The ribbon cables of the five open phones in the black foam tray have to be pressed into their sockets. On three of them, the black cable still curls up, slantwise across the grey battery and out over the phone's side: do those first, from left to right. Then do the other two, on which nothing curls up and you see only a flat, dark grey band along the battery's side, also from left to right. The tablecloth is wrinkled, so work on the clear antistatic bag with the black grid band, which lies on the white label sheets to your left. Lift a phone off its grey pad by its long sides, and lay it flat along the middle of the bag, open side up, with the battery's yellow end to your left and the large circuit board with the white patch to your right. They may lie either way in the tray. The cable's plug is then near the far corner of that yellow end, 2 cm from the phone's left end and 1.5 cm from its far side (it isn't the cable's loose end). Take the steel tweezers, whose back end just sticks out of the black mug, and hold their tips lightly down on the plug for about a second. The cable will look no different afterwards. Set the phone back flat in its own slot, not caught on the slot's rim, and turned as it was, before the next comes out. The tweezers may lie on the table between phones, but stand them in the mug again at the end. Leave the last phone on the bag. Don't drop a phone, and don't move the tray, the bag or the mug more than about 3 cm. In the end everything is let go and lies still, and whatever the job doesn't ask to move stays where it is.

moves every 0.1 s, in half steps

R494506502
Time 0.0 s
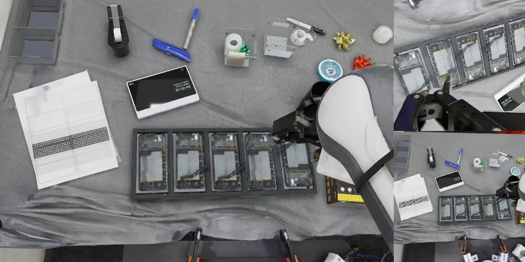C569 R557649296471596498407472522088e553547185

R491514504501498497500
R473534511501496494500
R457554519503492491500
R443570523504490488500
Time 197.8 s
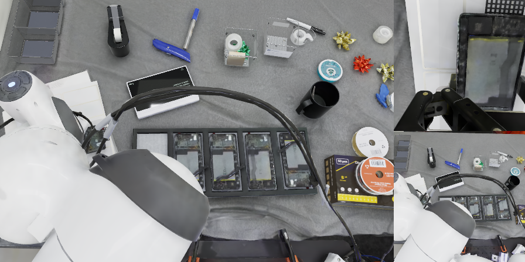C569 R432723320501600501470500595076e487583248

R478500496
R482500498
R489500498
hold
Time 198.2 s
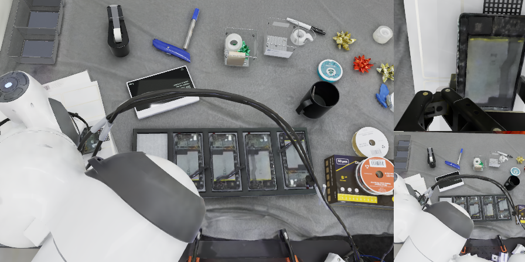C569 R429722320499600500471499596076e487583248

hold
R504500502
R503500501
R502498499
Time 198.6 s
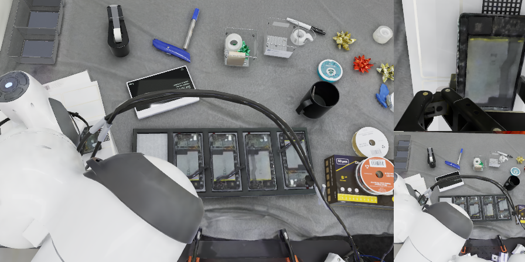C569 R430723320499600501471499596076e486584248

R501498497
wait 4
R501500497
hold
R501504497
R501508497
R501510497
R501514497
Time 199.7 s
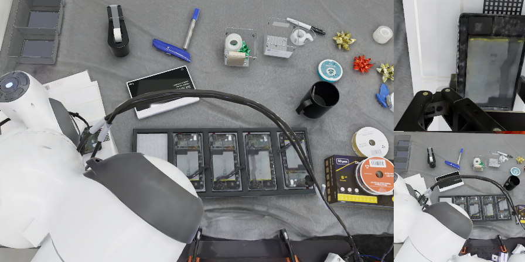C569 R430723320500600500470499596076e486584248

R501512497497500499514
R499508498498500501511
R497506499498500501511
R498504501500500500505
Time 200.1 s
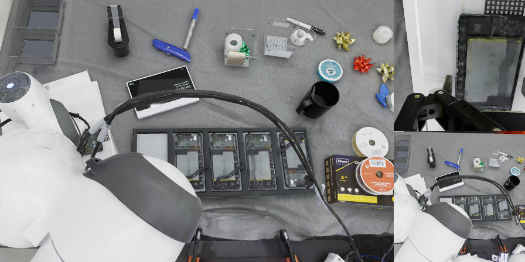C569 R430724320500600500470500595087e486584248

R498504501
R500506500
R500506500
R500506500
hold
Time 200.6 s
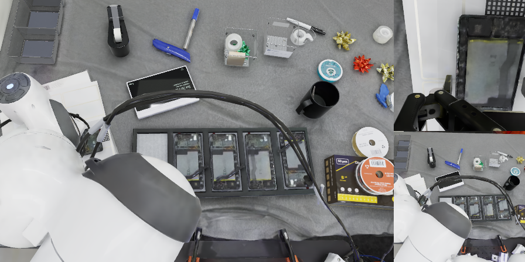C569 R430724320500600500470500595087e486585248

hold
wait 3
R501490502
R502482499
R507442500500484500500
